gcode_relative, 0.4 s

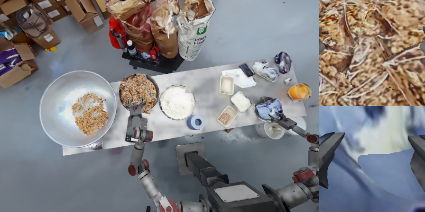R 449 -630 79, 61 14 -78, 23 -97 0, 49. L 735 544 293, 76 2 -64, 2 -100 -1, 81. Camera 503 392 1463, 12 -2 -99, -15 -99 0

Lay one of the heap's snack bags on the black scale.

T1 G91 G1 X-3.7 Y0.0 Z9.8 A0.0 B0.0 C0.0 S51.9
T2 G91 G1 X-0.1 Y0.2 Z-11.1 A0.1 B-0.1 C-1.5 S72.9
